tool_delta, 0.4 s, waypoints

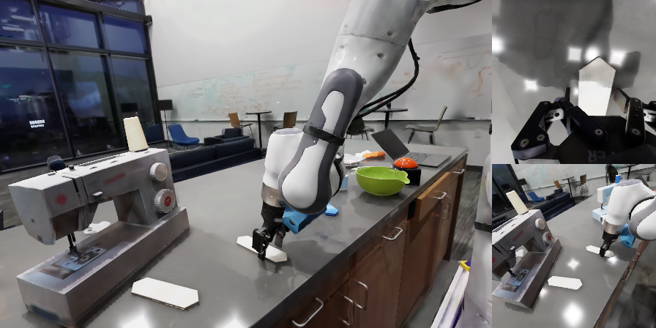R 40 407 586, -14 98 14, -70 0 -72, 72. Camera 414, -2 25 97, 100 7 0

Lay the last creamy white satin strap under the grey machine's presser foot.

R500501499499500499446
